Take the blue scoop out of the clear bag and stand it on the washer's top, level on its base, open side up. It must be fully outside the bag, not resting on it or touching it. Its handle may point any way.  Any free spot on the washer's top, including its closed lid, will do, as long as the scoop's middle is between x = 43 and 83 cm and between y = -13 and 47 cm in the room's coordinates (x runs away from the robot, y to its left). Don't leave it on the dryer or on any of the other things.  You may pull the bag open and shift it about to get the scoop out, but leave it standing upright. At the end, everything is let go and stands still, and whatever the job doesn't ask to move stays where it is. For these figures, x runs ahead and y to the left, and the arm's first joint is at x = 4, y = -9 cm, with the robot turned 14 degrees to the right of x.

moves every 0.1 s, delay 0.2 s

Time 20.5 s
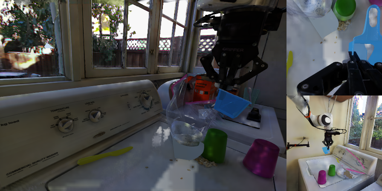C515 R546523327502599510576505435002e656426287

R492535492500499490497
R494541493500499489497
R495532496500500490497
R494535497500500490497
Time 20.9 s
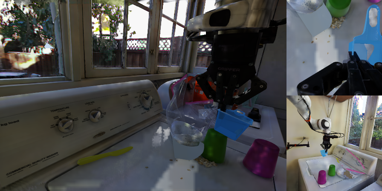C515 R545533322510599510577499436002e649429288

R494537498500500490497
R495542497500499490497
R495534499500500492497
R495536498500500491497
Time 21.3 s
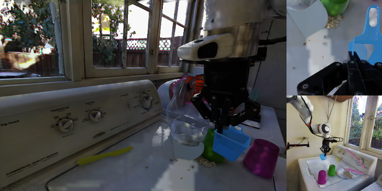C515 R545544320517598510577493437002e642433288

R494535499500500491497
R494535499500499491497
R494534499500499492497
R494524500501500493497
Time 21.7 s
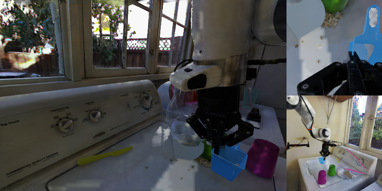C515 R545556318524597510577487438002e635439289

R495520501501500495497
R495515502501501496497
R496514502500501497497
R496510502
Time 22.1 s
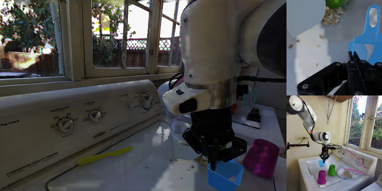C515 R545563318527596510577485438002e631443290

R496510502
R495510502
R495511503
R494513503
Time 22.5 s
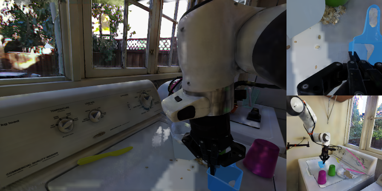C515 R545565317528595510577484438002e629444290

R494514503
R494512503
R494509503
R494506503
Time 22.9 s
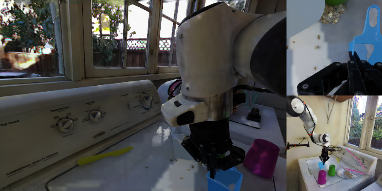C515 R545568317529595510577483438002e629445290

R494504503
R495503503
R497502503
R499501502
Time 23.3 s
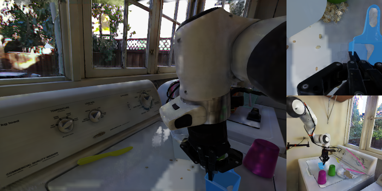C515 R544569317529595510577483438002e628446290

R501501502
R503501501
R503501501
R503501501
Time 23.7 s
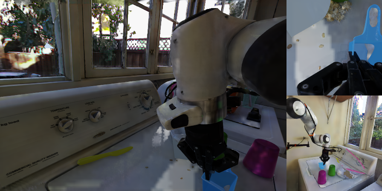C515 R543569318529595510576484438002e627447291

R503501500
R502501500
R502501499
hold
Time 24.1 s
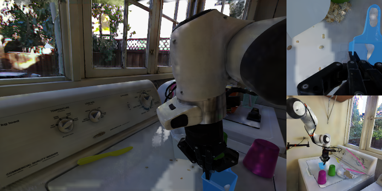C515 R543569318529595510576483437002e627448291

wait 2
R501500499500500500525
R501500499500500500525
R501500499500500500523
R500498499500500500514
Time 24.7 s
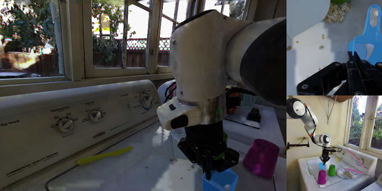C515 R544570318530595510576483437014e627448291

R499496500
R499495500
R499495500
R499495500
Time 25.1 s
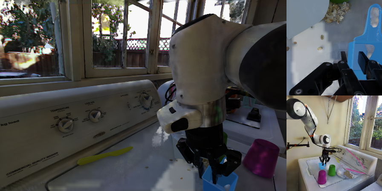C515 R544571318530595510576482437027e626448291

R499495500
R500496500
R500498499
hold
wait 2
